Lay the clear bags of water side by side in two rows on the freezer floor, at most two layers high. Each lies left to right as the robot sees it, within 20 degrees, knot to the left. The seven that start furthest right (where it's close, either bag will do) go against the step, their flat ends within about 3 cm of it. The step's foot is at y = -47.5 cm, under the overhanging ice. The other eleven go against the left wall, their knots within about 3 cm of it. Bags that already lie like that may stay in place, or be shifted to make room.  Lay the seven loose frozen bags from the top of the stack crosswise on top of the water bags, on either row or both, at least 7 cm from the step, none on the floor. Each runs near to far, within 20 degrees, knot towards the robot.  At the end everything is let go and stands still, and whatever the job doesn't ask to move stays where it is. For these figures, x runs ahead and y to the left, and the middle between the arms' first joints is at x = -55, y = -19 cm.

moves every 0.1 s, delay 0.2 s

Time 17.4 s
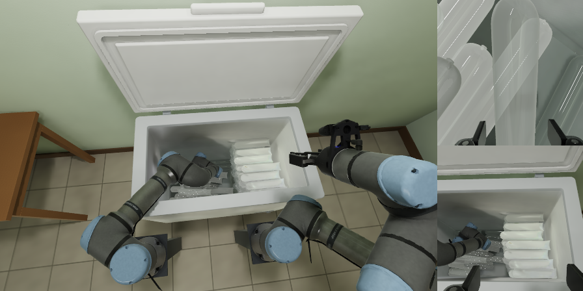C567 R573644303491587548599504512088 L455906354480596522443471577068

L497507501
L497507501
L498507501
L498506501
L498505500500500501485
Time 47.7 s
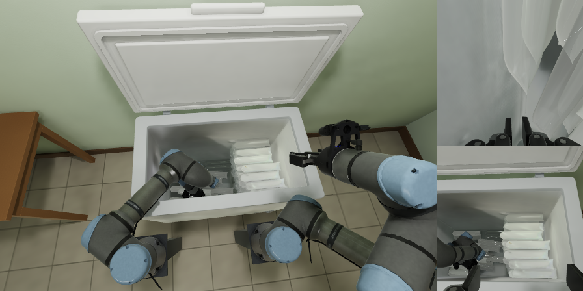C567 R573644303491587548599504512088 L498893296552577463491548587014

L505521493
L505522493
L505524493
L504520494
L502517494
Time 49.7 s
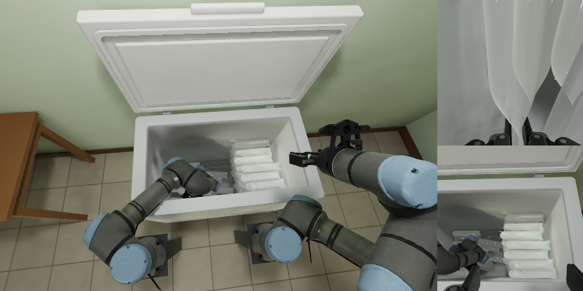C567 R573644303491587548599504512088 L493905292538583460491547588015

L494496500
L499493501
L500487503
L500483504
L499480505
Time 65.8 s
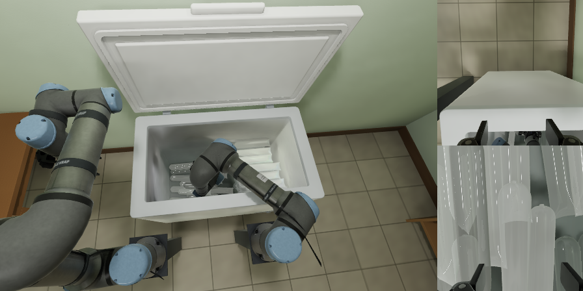C567 R492893347500600501505499600071 L391699305500600500489500599064

R497524500
R498524500
R499524500
R499525500
R499525500
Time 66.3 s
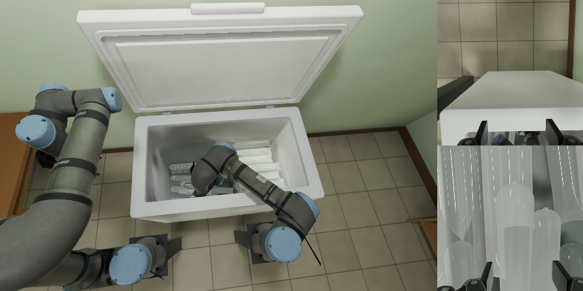C567 R491899347499600501504499600064 L391699305500600500489500599064

R499525500
R499524500
R500520499
R500517499
R500514499
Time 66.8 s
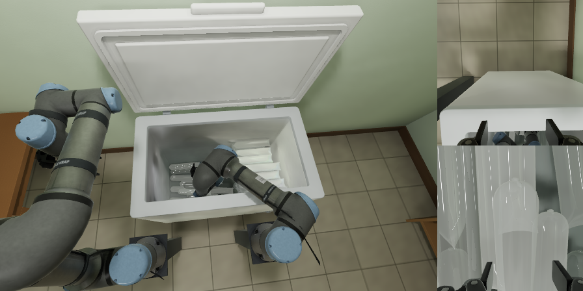C567 R490907347499600501504499600064 L391699305500600500489500599064

R500512500
R500511500
R500510500
R500508497500500500488
R499506494500500500488
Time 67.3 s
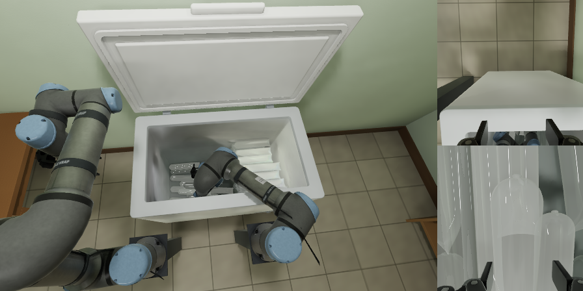C567 R490911347499600501504499600064 L391699305500600500489500599064

R499503494500500500460
R499502495500500500460
R499501497500500500460
R500501498500500500460
R500500499501500500460
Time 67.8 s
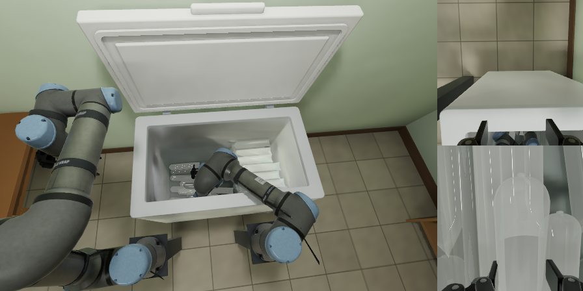C567 R490913346498600501504499600045 L391699305500600500489500599064

R500500499500500500460
R500500499500500499460
R500501499500500499460
R500501499500500499460
hold
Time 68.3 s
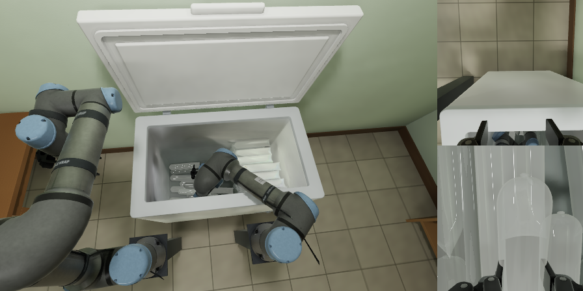C567 R490913346498600501504499600041 L391699305500600500489500599064

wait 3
R500494499
R500488499
R500482499
R499478500
R498475501
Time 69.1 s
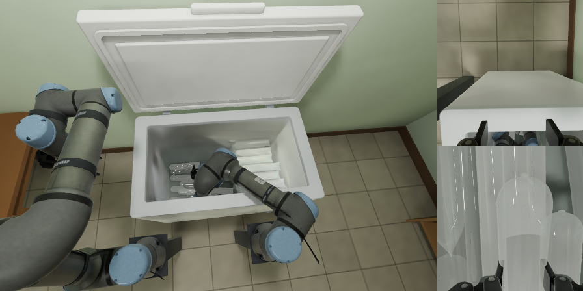C567 R491911345499600501504499600040 L391699305500600500489500599064

R497474502
R497474502
R497473502
R497473502
R497473502
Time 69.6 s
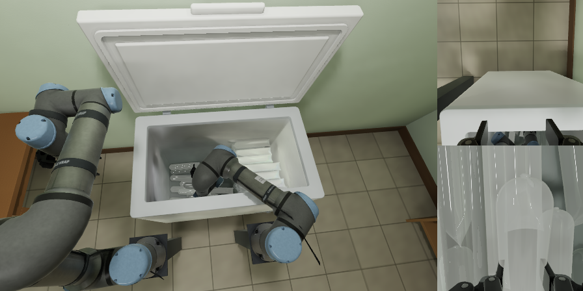C567 R491905345499600501504499600040 L391699305500600500489500599064

R498479502
R498485501
R498491501
R498495501
R497497502
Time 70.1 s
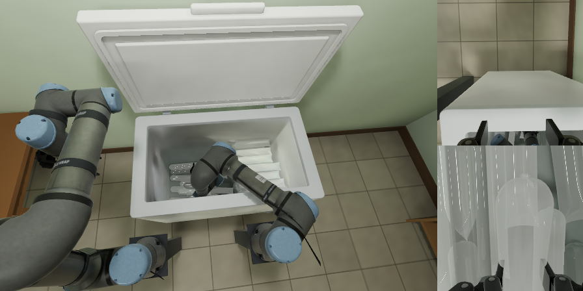C567 R491899345499600501504499600040 L391699305500600500489500599064

R497498502
R497498502
R498499501
hold
hold
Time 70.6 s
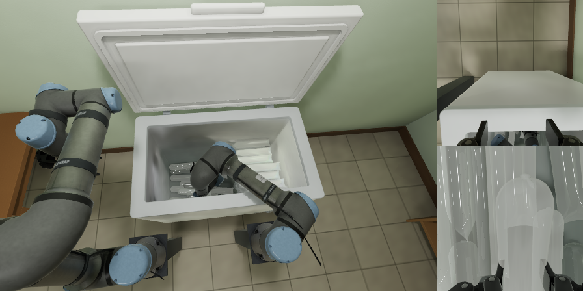C567 R491898345499600501504499600040 L391699305500600500489500599064

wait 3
R506501507503500499490
R519503526509498496490
R537505551517496491490
R558504574524495486490
R572501586528495482490
R576496585527495480490
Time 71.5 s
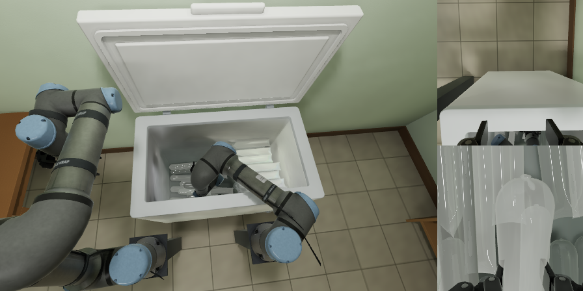C567 R495898354503599511502489599040 L391699305500600500489500599064

R566494570523496482490
R548495547515498487490
R530497527509499492490
R517499513505500496490
R510500506
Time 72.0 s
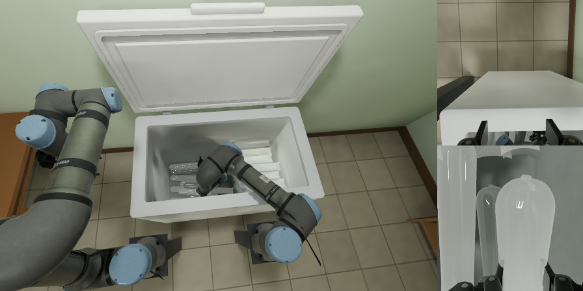C567 R513897375518592534494467594040 L391699305500600500489500599064

R506501502
R504501500
R503501500
R502501499
hold
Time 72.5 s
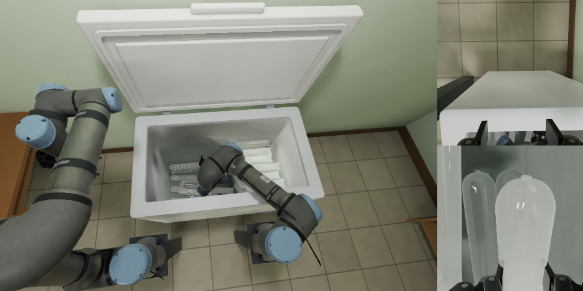C567 R515897377520591536493464593040 L391699305500600500489500599064

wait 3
R499506500
R499512500
R498518501
R498521501
R498523501
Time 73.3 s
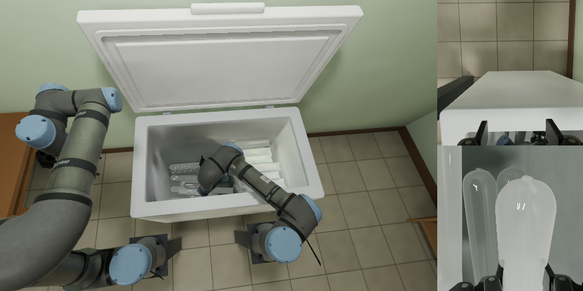C567 R515898376520591536493464593040 L391699305500600500489500599064

R498524501
R498520500
R499517500
R499514500
R500513499
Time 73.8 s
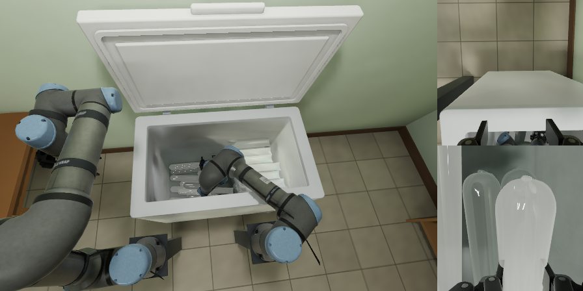C567 R515905377520591536493464593040 L391699305500600500489500599064

R499512500
R499509500499500500517
R499506500499500500517
R499504500500500500517
R500502500500500500517
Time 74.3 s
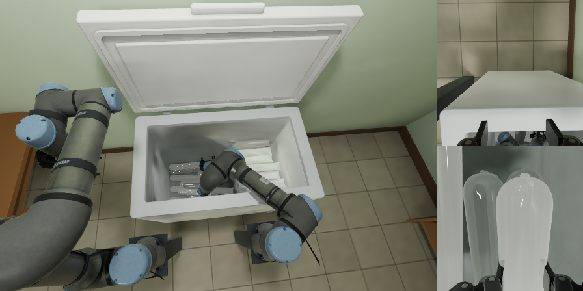C567 R515909377520591536493465593040 L391699305500600500489500599064

R500501500500500500517
hold
hold
hold
hold
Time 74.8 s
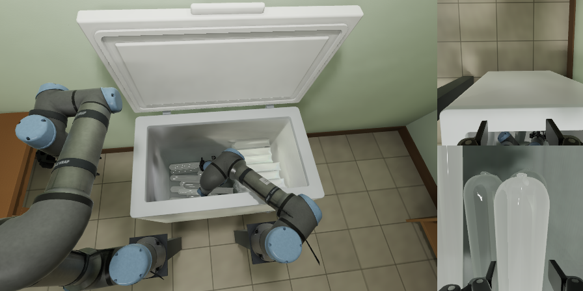C567 R515909377520591536493465593057 L391699305500600500489500599064

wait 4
R499494498
R497489496
R495483494
R493479494
R494482495
R494481495500499500508
R493480494500499500508
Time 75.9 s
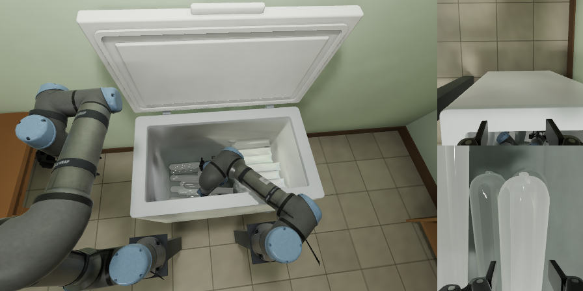C567 R515906375520591535493465594057 L391699305500600500489500599064

R493478494500500500508
R492477493501500500508
R493479494
R493478494
R493478493
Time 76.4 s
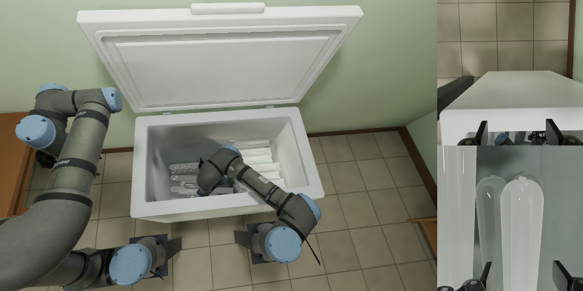C567 R514901373520591535493465594065 L391699305500600500489500599064

R493477493
R493476493
R493478494
R494484496
R495489498
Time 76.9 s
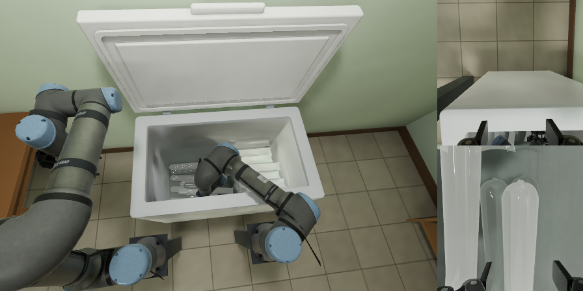C567 R512894370521591536493465593065 L391699305500600500489500599064

R496493499
R497496500
R497497501
R498498501
R498499501
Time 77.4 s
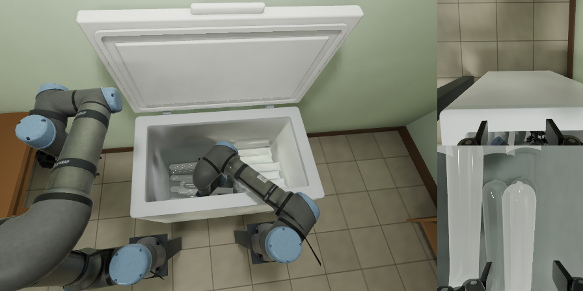C567 R511891369521591536493465593065 L391699305500600500489500599064

hold
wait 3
R496503499498500502500
R482508494494501506500
R463514488489501512500
R443518481483502518500
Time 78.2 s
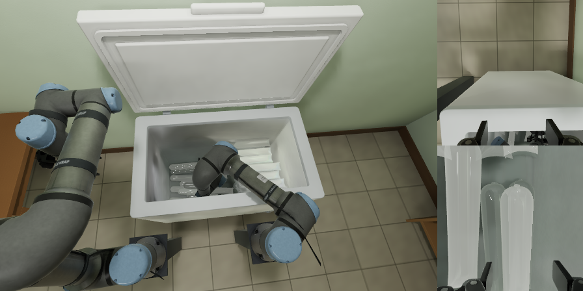C567 R510891369519591536493465593065 L391699305500600500489500599064

R425518474479503523500
R414514470475504526500
R413508468474504526500
R420502469476503524500
R438499475481503519500
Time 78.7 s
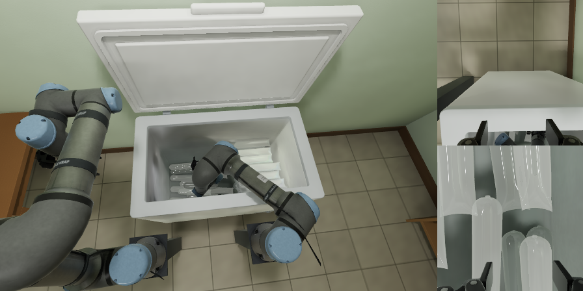C567 R489895363499599517501483599065 L391699305500600500489500599064

R459498482487502512500
R477499489492501507500
R490500493496501504500
R497501496
R500502497
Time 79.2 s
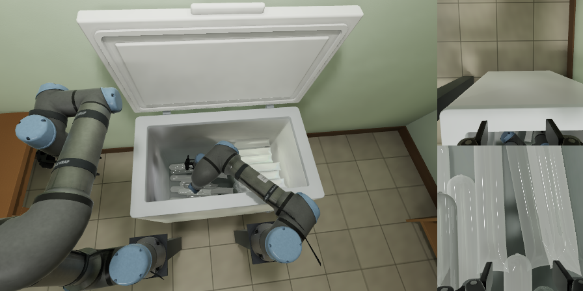C567 R474895358484599502505499600065 L391699305500600500489500599064

R502502498
R502502498
R502501499
hold
hold
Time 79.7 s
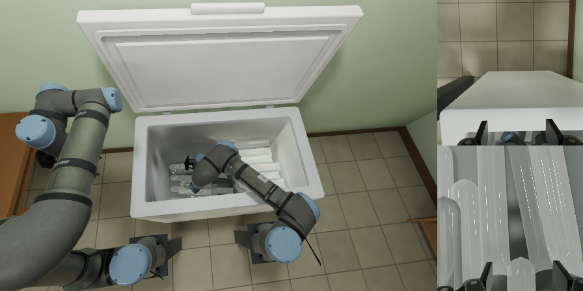C567 R474895357483599501505500600065 L391699305500600500489500599064

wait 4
R499505501499500499460
R498510501499500499460
R497515501499499499460
R497518501
R497520500499499499460
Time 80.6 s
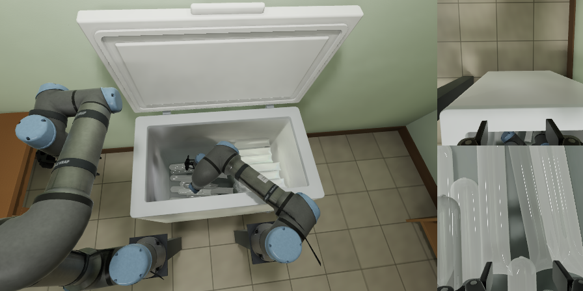C567 R474896357483599500505501600060 L391699305500600500489500599064

R497521500499500499461
R497522500499500499475
R497523499499500499476
R497524499499500499482
R497524499499500500494
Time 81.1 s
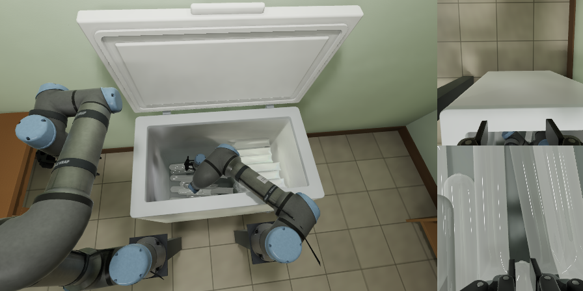C567 R473902357484599499505502600013 L391699305500600500489500599064

R497521499
R497521499
R497521499
R497522499
R497523499
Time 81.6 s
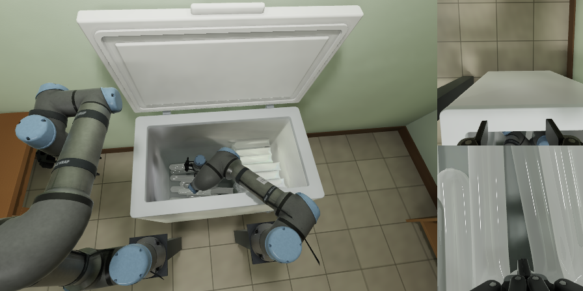C567 R473909357485599499505502600001 L391699305500600500489500599064

R497520499
R498517499
R499513499
R500511499
R501510499
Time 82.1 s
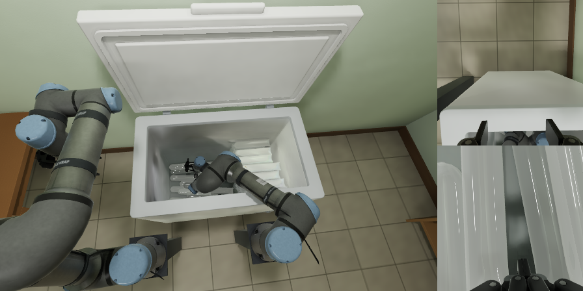C567 R472915357485599499505502600001 L391699305500600500489500599064

R506507499
R510505498
R514503498
R517501499500500499500
R518501498
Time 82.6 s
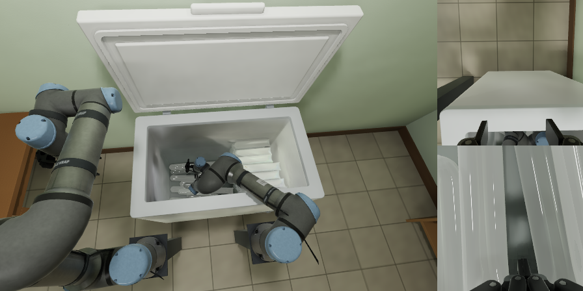C567 R473917357485599498505502600001 L391699305500600500489500599064

R520500499
R521500500
R520499500
R519499500
R519499500
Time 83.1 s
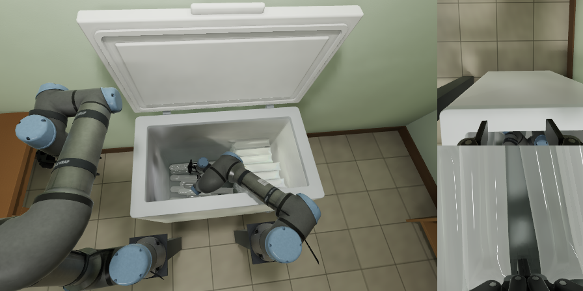C567 R479918356486599498505503600001 L391699305500600500489500599064

R518499500499500499500
R518499501
R518499501
R518499501
R516499500
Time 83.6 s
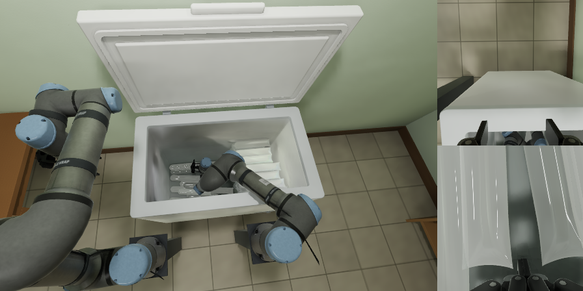C567 R485918356486599498505503600001 L391699305500600500489500599064

R513499500
R511498501
R509498501
R503495501
R497491502
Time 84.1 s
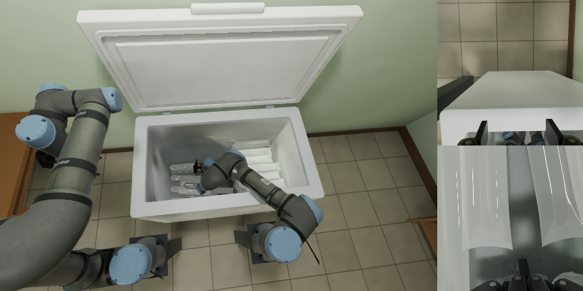C567 R490918356487599497505503600001 L391699305500600500489500599064

R495485502
R495480503
R496477502
R497475502
R498474502
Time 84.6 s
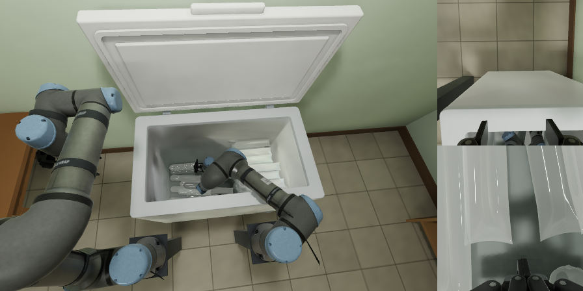C567 R490915356487599497505504600001 L391699305500600500489500599064

R498473502
R499473502
R499474502
R499474502500500500540
R500474502500500500540
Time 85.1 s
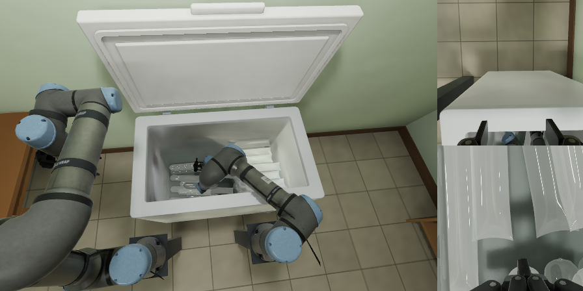C567 R490908356487599497505504600001 L391699305500600500489500599064

R500474502500500500540
R500474502501500500540
R499479502501500500540
R499485502501500500539
R498490502500500501525
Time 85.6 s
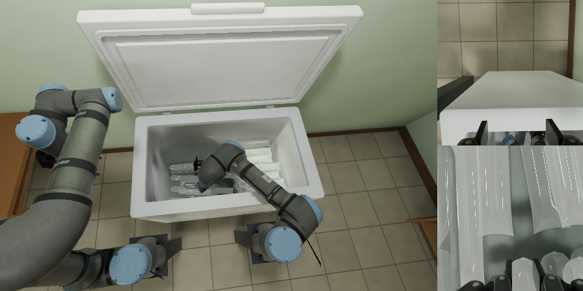C567 R491900356487599497505504600040 L391699305500600500489500599064

R498494502500500501524
R498496502500500501518
R498497502500500501506
R499499502
R499500501
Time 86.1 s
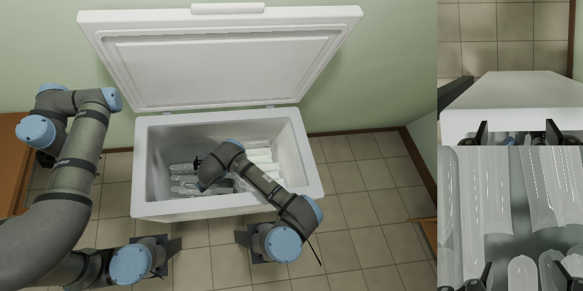C567 R491898356487599497505503600064 L391699305500600500489500599064

hold
hold
hold
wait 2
R501501498
R502501498
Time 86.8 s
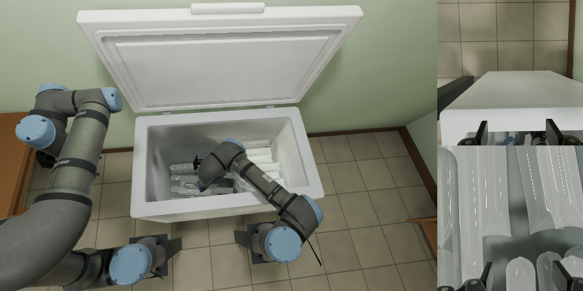C567 R490898357486599497505503600064 L391699305500600500489500599064

R502501498
R501501499
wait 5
R498499499499499499500
R493499493495498498500
R486497486490497496500
R478493478485496493500
R471488471480495491500
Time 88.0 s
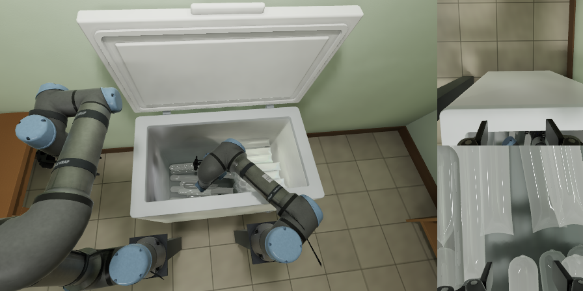C567 R490898355488599496505505600064 L391699305500600500489500599064

R468482464477495489500
R467476461475495489500
R469472460475496489500
R473471464478496490500
R479474472483497492500
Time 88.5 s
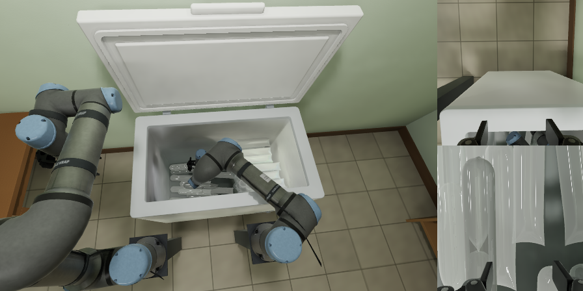C567 R483895346498597475502525597064 L391699305500600500489500599064

R485481482489498495500
R490487490494499497500
R493492496497500499500
R495495499
R496496501
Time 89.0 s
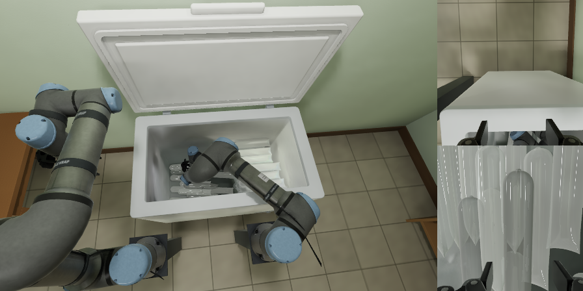C567 R478889338507591459502541591064 L391699305500600500489500599064

R497497501
R498498501
R498499501
hold
hold
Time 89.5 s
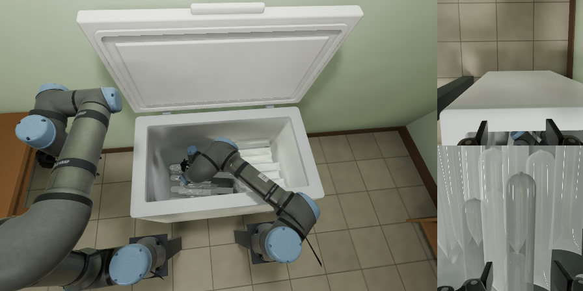C567 R477888338506591459502541591064 L391699305500600500489500599064

hold
R501506498500500500512
R501511496500500500512
R502517493500500500512
R504522490499500499512
R504524489499500500505
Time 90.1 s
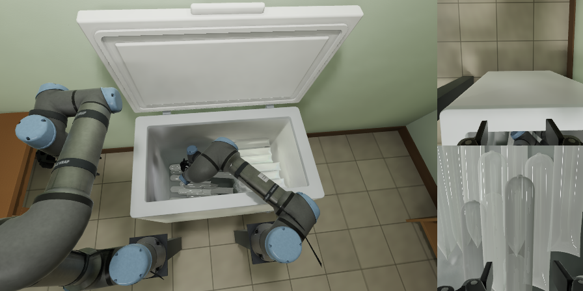C567 R476889338506591459502541591071 L391699305500600500489500599064

R504524489
R504524488
R504524488
R504525488
R504525488
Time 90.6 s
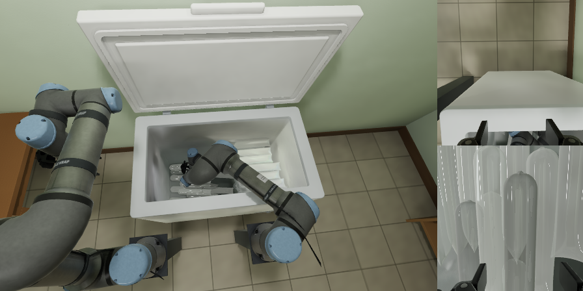C567 R476895336506591458502542591076 L391699305500600500489500599064

R504525488
R504525488
R504524488
R504521489
R504517490
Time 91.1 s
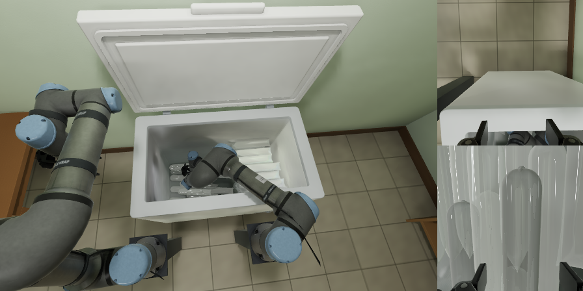C567 R477902332506591458502542591076 L391699305500600500489500599064

R504514492
R503513493
R503512493
R503511494
R503510496500500499476
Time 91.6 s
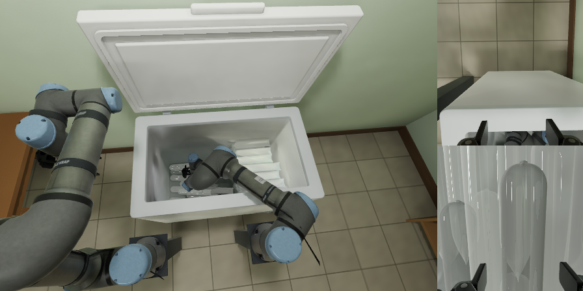C567 R477907330506591458502542591076 L391699305500600500489500599064

R503508498500500499476
R503506499499500499460
R504504499499500499460
R504503499499500499460
R504503498500500499460
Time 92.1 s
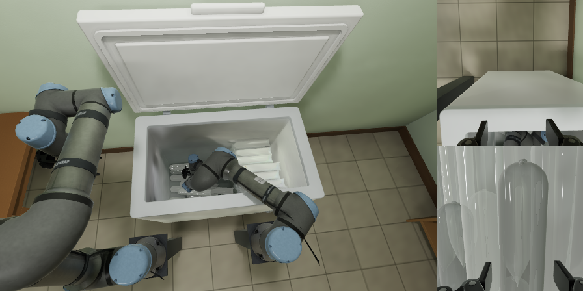C567 R477908330506591458502542591053 L391699305500600500489500599064

R504503499500500500460
R504503499500500500463
R504503499500500500463
R504502499500500500463
R504502499
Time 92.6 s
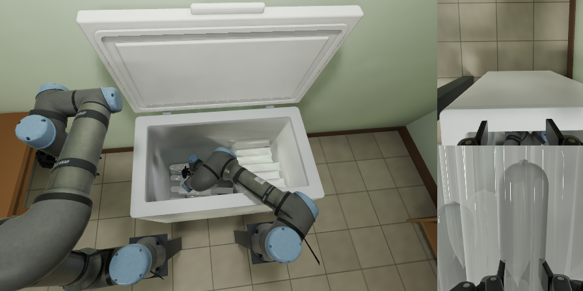C567 R477908330506591458502542591038 L391699305500600500489500599064

R504502499
R504502499
R504502499
R504497501
R503491504
R503486506
R502482509
R499479510
R499482509
R500487506
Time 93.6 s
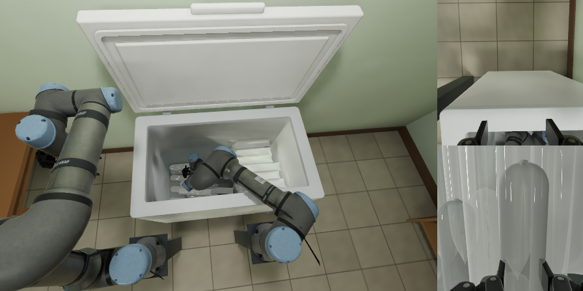C567 R478906331506590458502542591038 L391699305500600500489500599064

R500492504
R500495503
R500497502
R500498501
hold
